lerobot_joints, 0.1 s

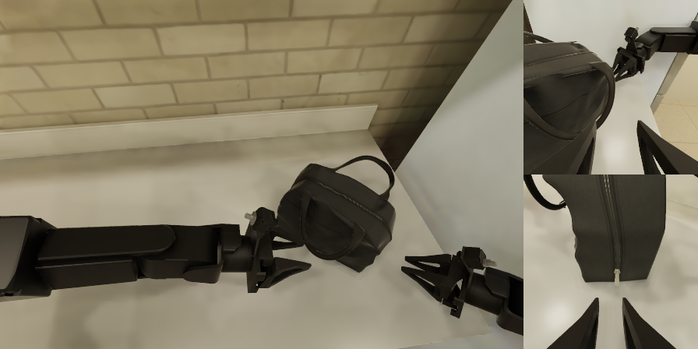R joints -99 93 106 -92 -79 51 12, 483 -405 71, 58 70 -42, 77 -63 1, 23. L joints 107 -17 -107 103 110 -6 0, 484 -166 166, 2 -97 -25, -99 -6 14, 39. Torso joints 129. Base. Camera 340 -90 569, 63 -3 -78, -5 -100 0
{"right_j1.pos": -98.8, "right_j2.pos": 93.2, "right_j3.pos": 106.4, "right_j4.pos": -91.8, "right_j5.pos": -79.0, "right_j6.pos": 51.3, "right_j7.pos": 12.2, "right_grip.pos": 23, "left_j1.pos": 106.5, "left_j2.pos": -16.6, "left_j3.pos": -107.3, "left_j4.pos": 103.1, "left_j5.pos": 109.5, "left_j6.pos": -6.2, "left_j7.pos": 0.0, "left_grip.pos": 39, "t1.pos": 128.6, "forward.pos": 0.0, "left.pos": 0.0, "turn_left.pos": 0.0}

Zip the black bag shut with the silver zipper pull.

{"right_j1.pos": -99.0, "right_j2.pos": 93.2, "right_j3.pos": 106.4, "right_j4.pos": -91.8, "right_j5.pos": -79.1, "right_j6.pos": 51.4, "right_j7.pos": 12.2, "right_grip.pos": 24, "left_j1.pos": 106.6, "left_j2.pos": -20.4, "left_j3.pos": -107.7, "left_j4.pos": 103.0, "left_j5.pos": 108.0, "left_j6.pos": -10.2, "left_j7.pos": -1.5, "left_grip.pos": 40, "t1.pos": 128.6, "forward.pos": 0.0, "left.pos": 0.0, "turn_left.pos": 0.0}
